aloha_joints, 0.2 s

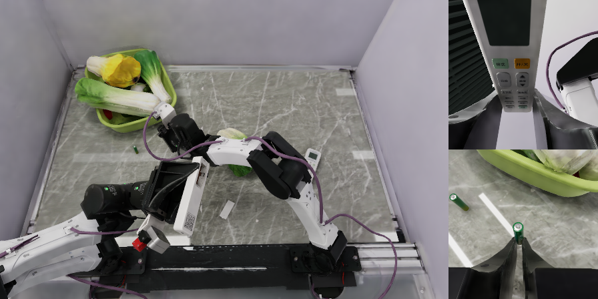R joints 51 132 89 17 3 -2, 395 174 65, 61 67 -43, 76 -65 6, 9. L joints -57 44 21 61 37 64, 86 45 401, -15 -86 49, -9 -49 -87, 35. Camera -186 11 961, 51 -3 -86, -2 -100 3
[-0.990, 0.771, 0.372, 1.069, 0.653, 1.111, 0.41, 0.889, 2.311, 1.553, 0.297, 0.054, -0.034, 0.11]

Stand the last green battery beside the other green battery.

[-0.990, 0.771, 0.371, 1.069, 0.653, 1.111, 0.00, 0.930, 2.414, 1.581, 0.481, -0.004, 0.008, 0.03]
